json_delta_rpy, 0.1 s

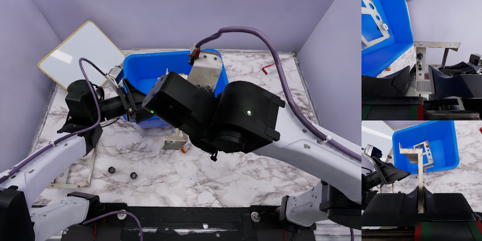R 223 20 299, 77 13 -62, 3 -99 -17, 11. L 284 107 220, 45 -88 -11, -12 -18 98, 56. Camera -24 32 715, 47 0 -89, 1 -100 1

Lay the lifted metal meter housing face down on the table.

{"right": {"grip": 0.00}, "left": {"position": {"x": -1.8, "y": -9.5, "z": -1.4}, "rotation": {"roll": 0.0, "pitch": -0.4, "yaw": 0.3}, "grip": 0.63}}
